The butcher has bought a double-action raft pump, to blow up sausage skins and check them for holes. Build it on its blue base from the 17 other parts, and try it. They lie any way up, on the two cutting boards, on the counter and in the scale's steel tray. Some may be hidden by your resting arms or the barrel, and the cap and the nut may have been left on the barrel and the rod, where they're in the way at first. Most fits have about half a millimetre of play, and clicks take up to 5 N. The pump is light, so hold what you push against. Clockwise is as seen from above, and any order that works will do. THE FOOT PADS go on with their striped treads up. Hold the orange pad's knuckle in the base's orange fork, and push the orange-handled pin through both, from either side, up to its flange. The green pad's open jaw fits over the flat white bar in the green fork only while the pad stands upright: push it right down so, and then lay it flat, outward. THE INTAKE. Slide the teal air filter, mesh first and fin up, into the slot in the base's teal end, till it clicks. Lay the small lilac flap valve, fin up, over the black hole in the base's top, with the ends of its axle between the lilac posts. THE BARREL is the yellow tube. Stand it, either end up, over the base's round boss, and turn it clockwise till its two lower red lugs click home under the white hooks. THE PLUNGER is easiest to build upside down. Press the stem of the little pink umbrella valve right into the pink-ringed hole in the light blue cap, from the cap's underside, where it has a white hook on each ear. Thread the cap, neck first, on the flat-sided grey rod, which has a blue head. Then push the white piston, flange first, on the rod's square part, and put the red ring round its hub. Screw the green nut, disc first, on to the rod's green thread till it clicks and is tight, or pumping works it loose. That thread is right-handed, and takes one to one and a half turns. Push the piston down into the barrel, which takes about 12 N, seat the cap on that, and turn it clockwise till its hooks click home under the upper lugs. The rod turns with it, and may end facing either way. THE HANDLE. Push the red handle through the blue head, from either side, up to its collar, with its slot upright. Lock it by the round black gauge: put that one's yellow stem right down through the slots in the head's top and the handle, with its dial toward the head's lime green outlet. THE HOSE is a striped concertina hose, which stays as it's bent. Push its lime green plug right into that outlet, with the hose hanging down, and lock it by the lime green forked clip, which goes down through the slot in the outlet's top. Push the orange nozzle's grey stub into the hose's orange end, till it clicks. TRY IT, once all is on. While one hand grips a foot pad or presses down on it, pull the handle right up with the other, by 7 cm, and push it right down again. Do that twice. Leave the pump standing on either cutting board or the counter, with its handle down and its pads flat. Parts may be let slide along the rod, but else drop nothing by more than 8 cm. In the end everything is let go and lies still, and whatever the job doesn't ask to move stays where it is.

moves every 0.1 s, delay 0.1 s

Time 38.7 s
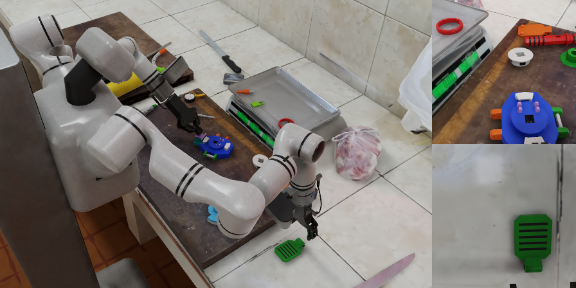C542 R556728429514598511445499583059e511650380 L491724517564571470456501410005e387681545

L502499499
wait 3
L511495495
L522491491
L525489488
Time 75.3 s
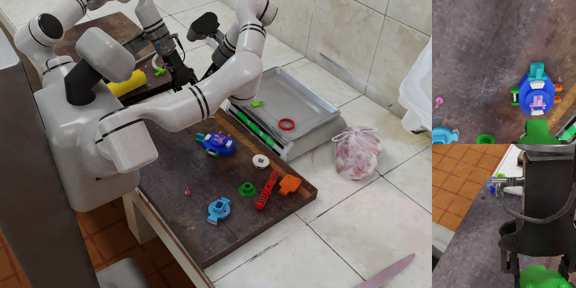C542 R489683512457587523550502587049e515625444 L486688515543587475550500587049e413633568

hold
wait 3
L499500500500500500514
L499500500500500500511
L500500500500500500508
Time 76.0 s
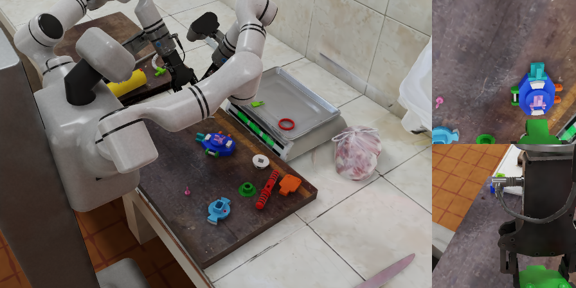C542 R489683512457587523550502587049e515625444 L486688515543587475550500587051e412633568

hold
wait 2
L495491504
L491482506
L488476508
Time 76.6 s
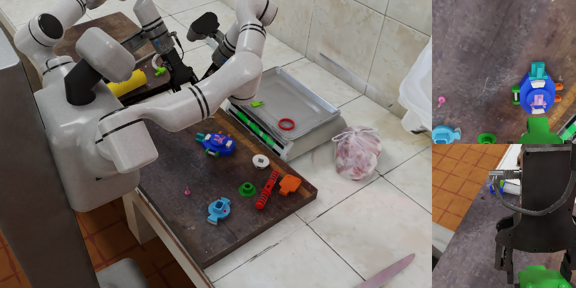C542 R489683513457587523550502587049e515625444 L484686515543587475550500586059e411632568

L488475509
R504507498502497493490 L490496508499503494483
R507513495504493486490 L491518507497506488483
R509515494504492485490 L487535508494504488489
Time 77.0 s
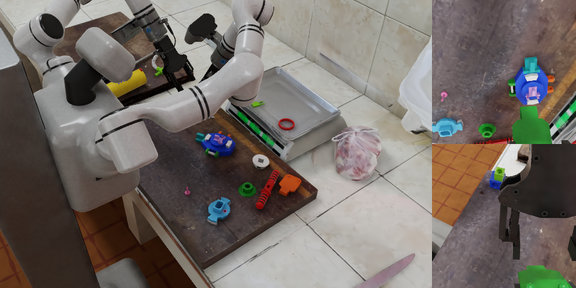C542 R490685512462590523547498588049e516626443 L481680518548583472554497584049e403632569

R510515495504493486490 L488537507493503488500
R507510497502495490490 L491527505494501492500
R505509497502495491490 L493526505494499495500e469540481
R506511497502494489490 L496529508496500494500
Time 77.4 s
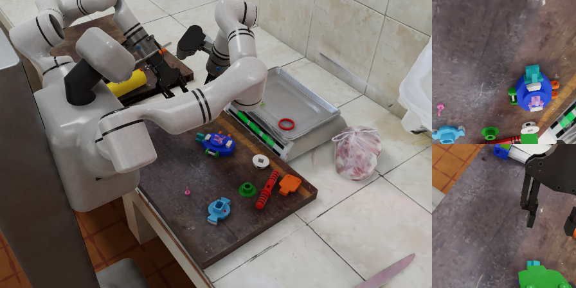C542 R493690510476594523537487592049e517626439 L477692521558573465558493581043e383651565

R506512495502494489490 L495532509495499495500
R507512496502495490490 L497532509494498496500
R507513496501494489490 L499534510494498497500
R506513497501494489490 L499532510495497498500
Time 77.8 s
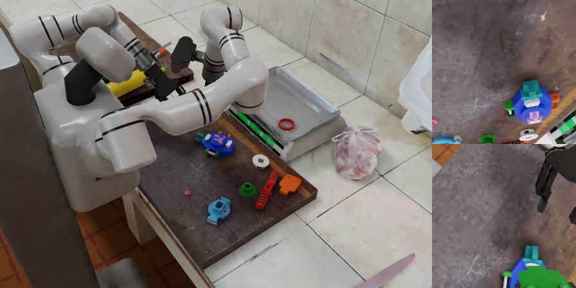C542 R495695508489596524527480594049e518626438 L476705525563567461559492581043e373664557

R503506499503479490490 L511528509495495500500
R500501501503464490490 L522525507496493501500
R501500501502469492490 L523518504498494500500
R500500501502471493490e499507503 L527504498499494502500
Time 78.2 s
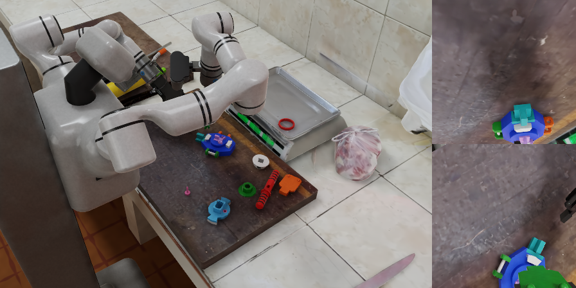C542 R497698507495597524489475596049e518626438 L481716529566565462552496585043e375671552

R500499501502466492490e499508503 L533495495500493504500
R500501500501468492490 L535489492502496503500
R500501500502462491490 L533490491501496503500
R499500501503456489490 L532490492501495503500e541500505
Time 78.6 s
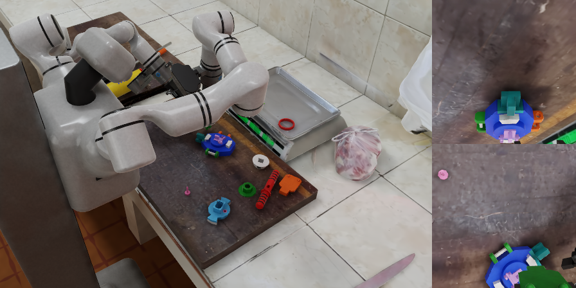C542 R497697507494597524441477577049e518628438 L493715528565569469543500590043e386672555

R499500501502473493490 L521493494501497502500
R502509499501489493490 L509496495
R505516497500494490490 L501500499
R504518496500494490490
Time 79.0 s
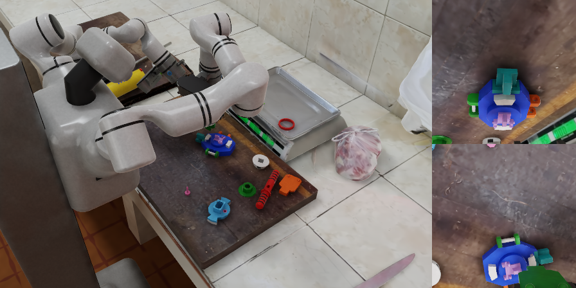C542 R497699507497597525416484553049e518628439 L500713527565571472539500592043e396671556

R501509499501496495490
R501508499500498497490
R502509500500498496490
R501509499500497496490
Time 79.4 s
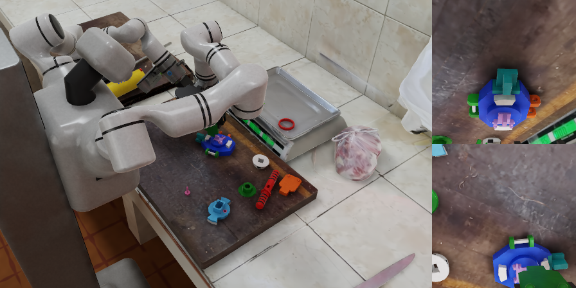C542 R499704506506597524413493548049e518630439 L500713527565571472539500592043e396671556

R500507500500498497490
R501507499500498497490e499508502
R500507500500498497490e499509501
R500508499500498498490
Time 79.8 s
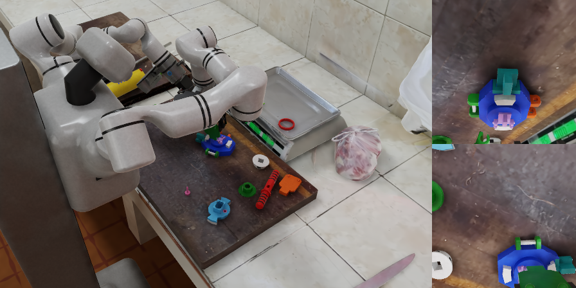C542 R500707505510596525411498545049e518632440 L500713526565571472539500592043e396671556

R500505499
R500503500
hold
hold
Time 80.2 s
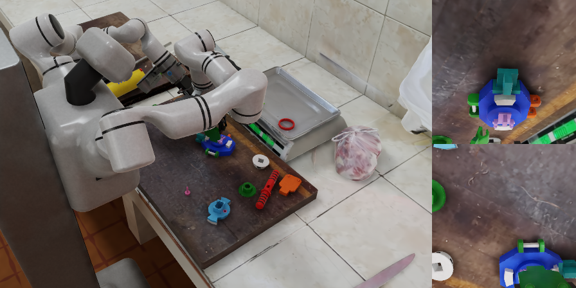C542 R500709505511596525410499544049e518633440 L500713526565571472539500592043e395672556

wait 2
L492511493
L484520487
L486516489
L491513492
L491514492
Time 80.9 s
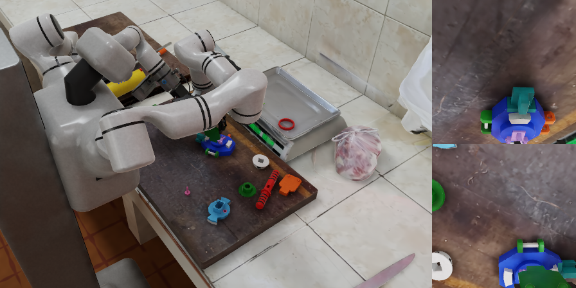C542 R500709505511596525410499544049e517634440 L495719523564571472539500592043e391675553

L489515489
L495508494
L501506496
L505507497
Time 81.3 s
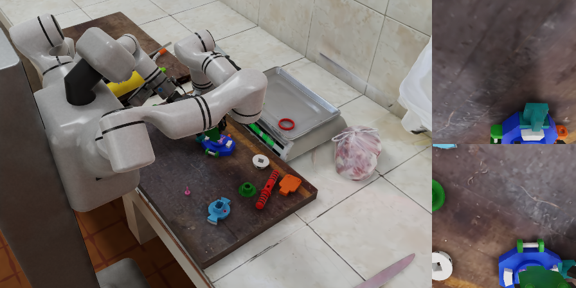C542 R500709505511596525410499544049e517634440 L492724520565571472539500592043e387678549

L505508496
L505506497
L503504498
L503504499
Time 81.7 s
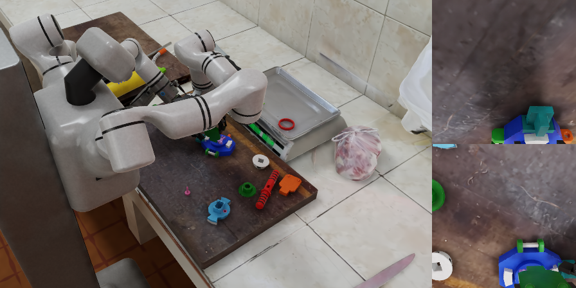C542 R500709505511596525410499544049e517634440 L494726519565571472539500592043e389679548

L504504498
L505505498
L504504498
L502502499500501500472
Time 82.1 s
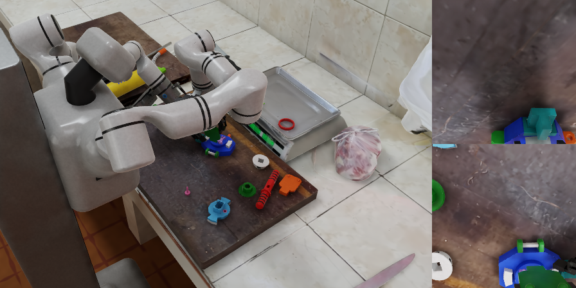C542 R500709505511596525410499544049e517634440 L496728519565571472539500592043e390680547

L501500499500501500472
L501500500500500500482
L500500500500500500487
L500500500500500500487
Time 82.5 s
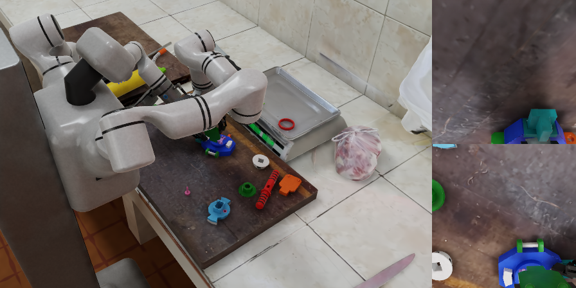C542 R500709505511596525410499544049e517633441 L496728518564571472540500592028e390680547

L500500500500500500487
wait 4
R500504499492500502490
R499508498485500506490
R497509500483501508490
R496510499483502508490
R496512499490501504490
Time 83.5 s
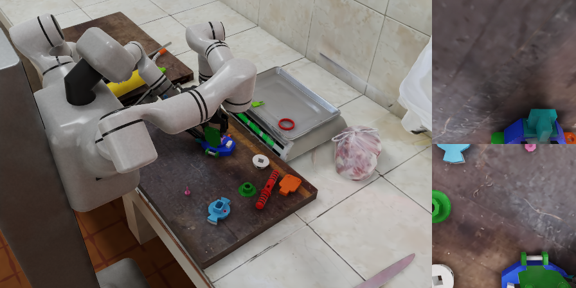C542 R501712505503600505410500544049e512633449 L496728518564571472540500592028e390680547

R496512500496501502490
R498508499
R500505500
R499505500
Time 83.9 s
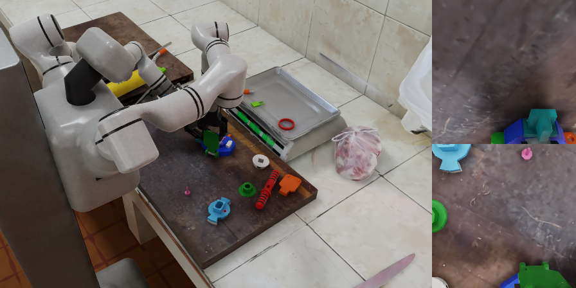C542 R500716504500600499411500545049e509634454 L496728518564571472540500592028e390680547

R500505500
R500505500
R500505500
R499506499
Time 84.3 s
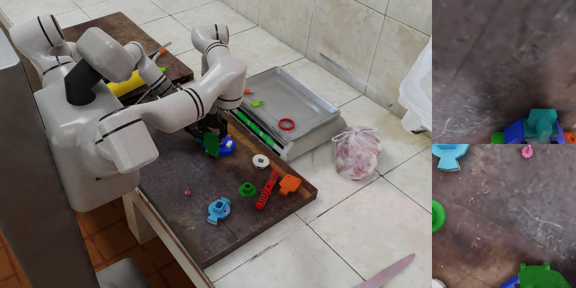C542 R500718504500600499411500545049e508635454 L496728518564571472540500592028e390680547

R500506499
R500505500
R499505500
R499505500
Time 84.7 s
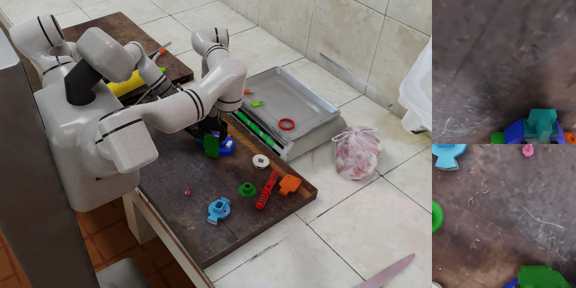C542 R500720504500600499411500545049e508637454 L496728518564571472540500592028e390680547

R500503500
hold
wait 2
R499501497507500497490
R498501494513500494490
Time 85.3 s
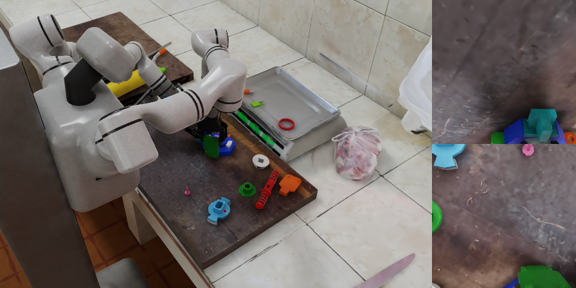C542 R499721504500600499411500545049e508637454 L496728518564571472540500592028e390680547

R498501493515499493490
R498502493515499493490
R499501495509499495490
R499501496508499496490
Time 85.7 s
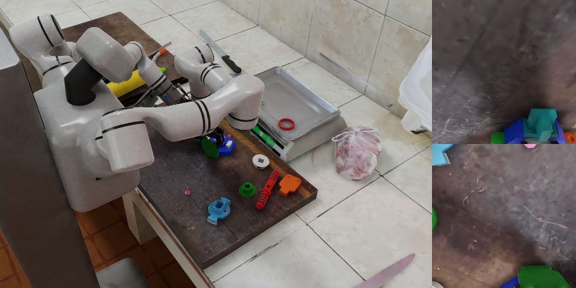C542 R498721502510598519411500546049e517639441 L496728518564571472540500592028e390680547

R499502495510500495490
R499502495510499495490
R499502495510499495490
R498502495511500495490
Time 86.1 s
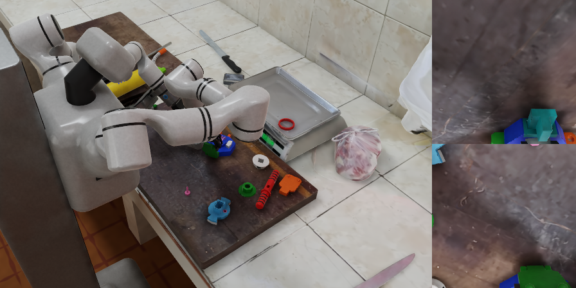C542 R497722500517593532411500545049e519642435 L496728518564571472540500592028e390680547

R499502496509500496490
R500501498505499498490
hold
hold
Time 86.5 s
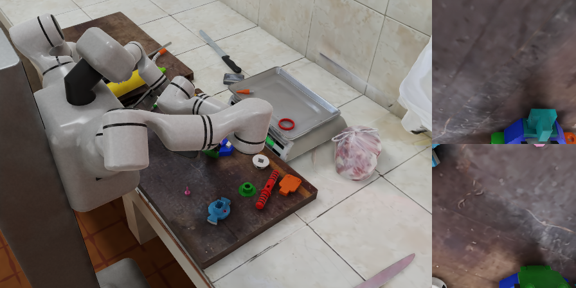C542 R497722499521589541411500545049e519646430 L496728518564571472540500592028e390680547

hold
hold
R499502497500500500508
R498505494
